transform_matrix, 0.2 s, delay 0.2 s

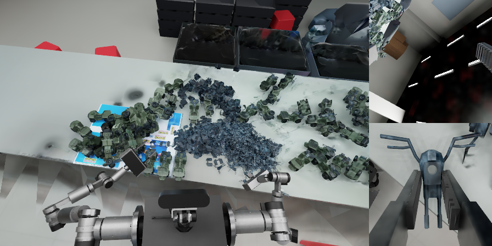R 291 -438 47, 21 13 -97, 51 -86 0, 17. L 461 183 274, 69 -72 3, 46 48 75, 88. Camera -105 9 1384, 55 -3 -83, -4 -100 1
right matrix: 0.834 0.510 0.209 0.291 0.494 -0.860 0.128 -0.438 0.245 -0.003 -0.969 0.047; gripper: 0.017
left matrix: 0.558 0.461 0.689 0.461 0.500 0.475 -0.724 0.183 -0.662 0.749 0.035 0.274; gripper: 0.088

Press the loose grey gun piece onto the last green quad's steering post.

right matrix: 0.901 0.368 0.232 0.330 0.356 -0.930 0.093 -0.336 0.250 -0.001 -0.968 0.073; gripper: 0.000
left matrix: 0.559 0.464 0.688 0.459 0.500 0.473 -0.725 0.181 -0.662 0.749 0.033 0.274
